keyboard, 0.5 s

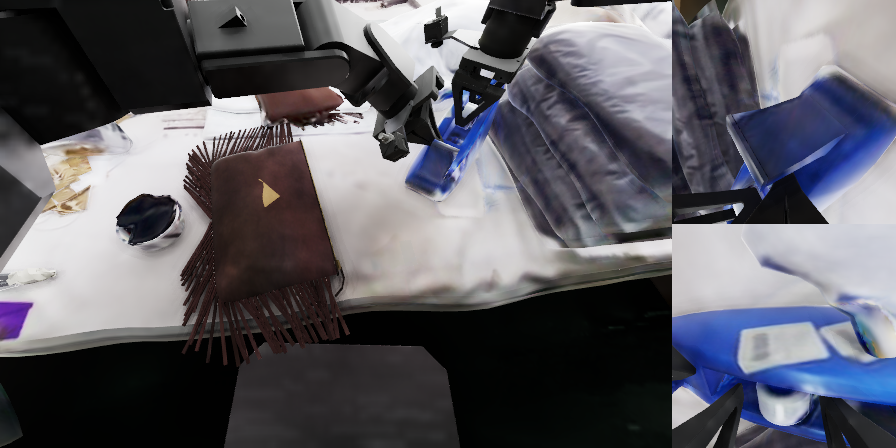R 216 252 368, 1 100 0, 60 0 80, 54. L 161 271 313, 77 61 -18, -59 79 14, 0. Base. Camera 336, 0 86 52, 100 0 0

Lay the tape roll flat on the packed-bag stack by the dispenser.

R> d2 w1 x13 L> a1 f4 B 0 0 0.1
